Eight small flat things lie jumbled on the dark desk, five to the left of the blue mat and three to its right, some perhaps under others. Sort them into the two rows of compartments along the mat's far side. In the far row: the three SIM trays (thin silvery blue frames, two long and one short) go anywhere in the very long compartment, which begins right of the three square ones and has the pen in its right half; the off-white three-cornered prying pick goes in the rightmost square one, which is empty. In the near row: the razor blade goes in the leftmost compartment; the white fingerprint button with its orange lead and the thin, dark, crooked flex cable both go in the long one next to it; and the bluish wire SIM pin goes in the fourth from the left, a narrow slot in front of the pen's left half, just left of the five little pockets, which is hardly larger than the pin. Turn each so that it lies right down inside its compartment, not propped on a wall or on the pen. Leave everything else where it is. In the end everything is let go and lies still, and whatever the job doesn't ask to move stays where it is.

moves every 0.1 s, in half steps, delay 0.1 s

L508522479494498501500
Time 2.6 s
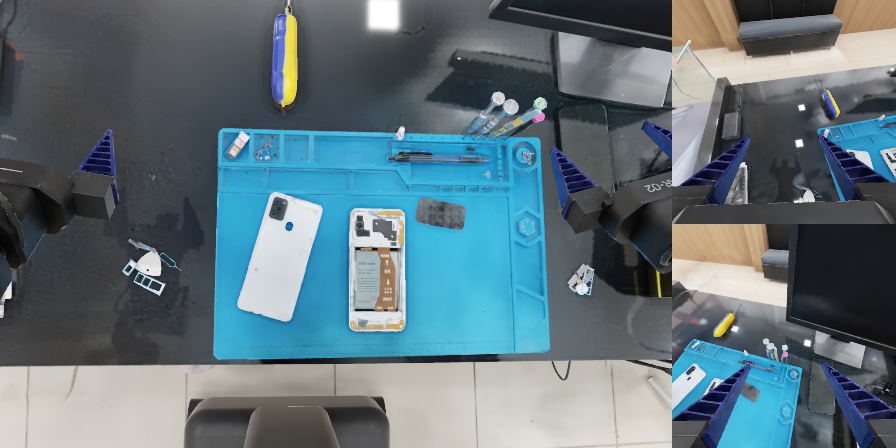C582 R583621286479557579596498527104e612593170 L449622287513558580599500484104e436618180

L515542460486496501500
L520546457484496501500e478496474
L518542457486496501500e466494475
L517550450485498503500
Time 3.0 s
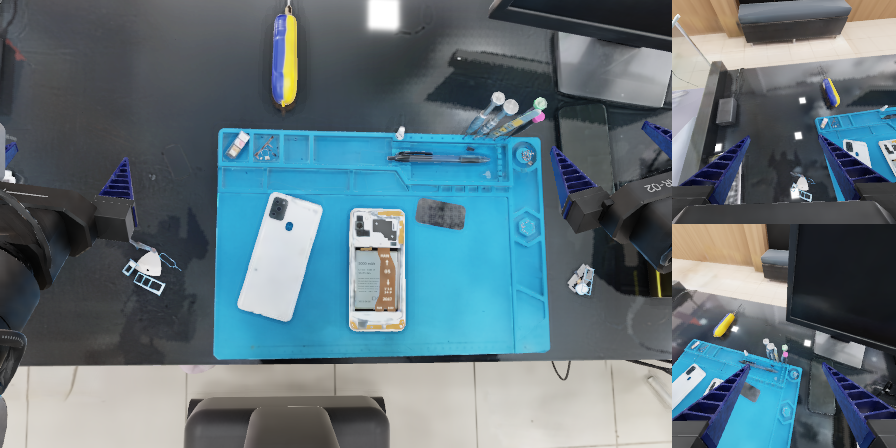C582 R583621286479557579596498527104e612593170 L452631279509566574599500488104e435618176

L519550453485496503500
L521550453484494501500e481494480
L523550449482496499500e468492486
L517548450483498503500
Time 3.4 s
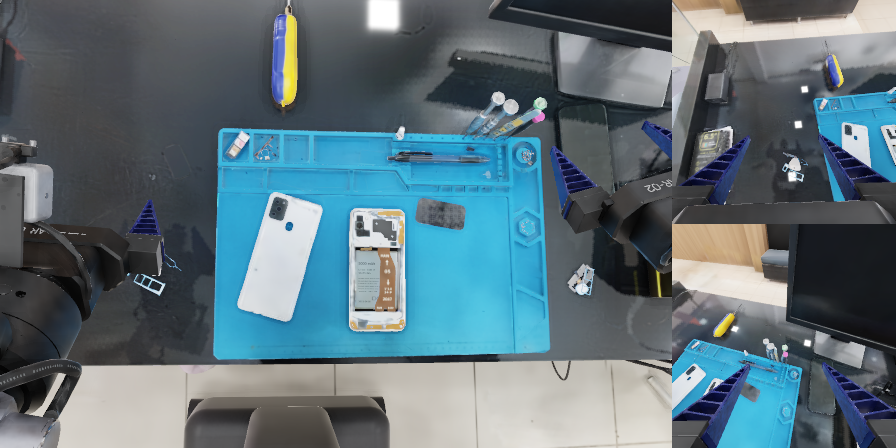C582 R583621286479557579596498527104e612593170 L455641269506575566600500492104e433617171

L519548453483496503500
L521550453484496501500e486496489
L518546457486496499500e473492493
L510532469489498502500
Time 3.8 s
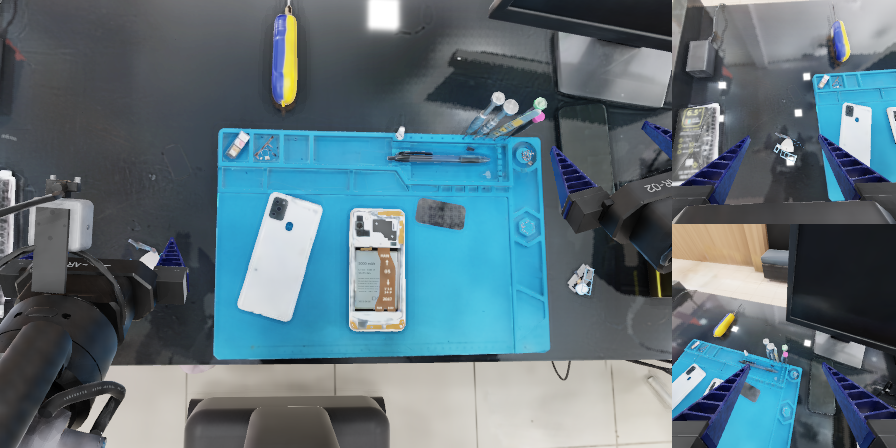C582 R583621286479557579596498527104e612593170 L459650260503581558600500496104e431617169

L509524475492500501500
L508524477492498501500
L508522479492498501500e485496503
L509518481494498499500e479494506
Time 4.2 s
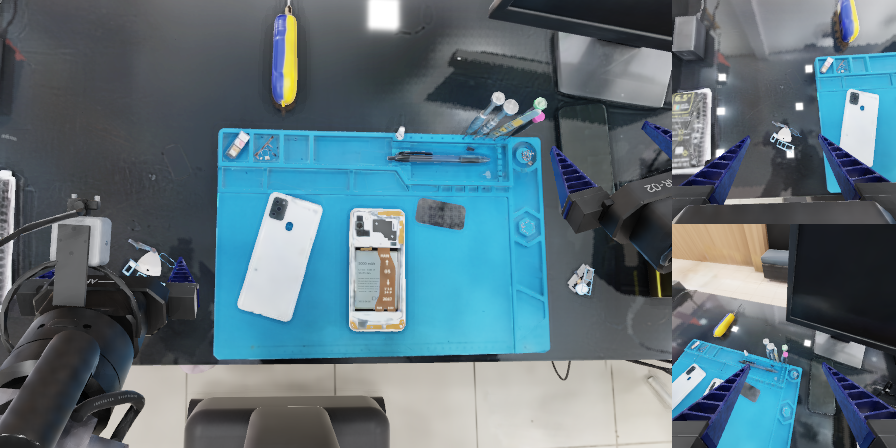C582 R583621286479557579596498527104e612593170 L460655255502585553600500497104e430616168

L504514487496500501500
L504512489
L502510490496498499500
L504510491
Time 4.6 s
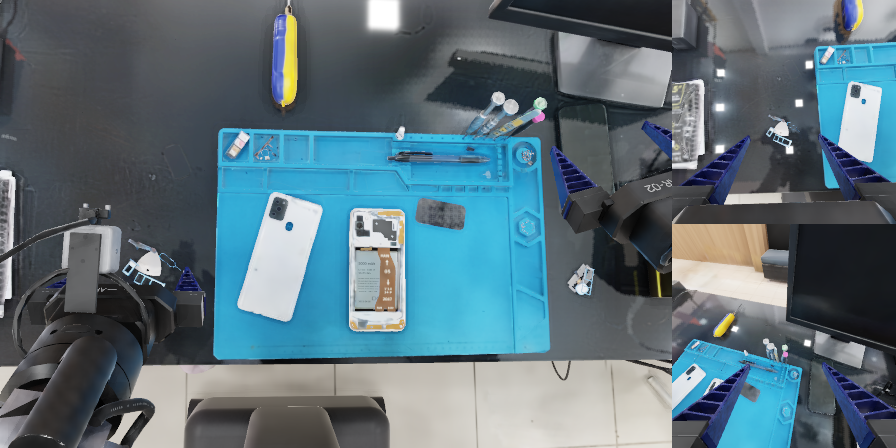C582 R583621286479557579596498527104e612593170 L461657253501586552600500498104e427615168

L504510491496500499500e486496508
L504510489e484496509
L501506494
L503504496
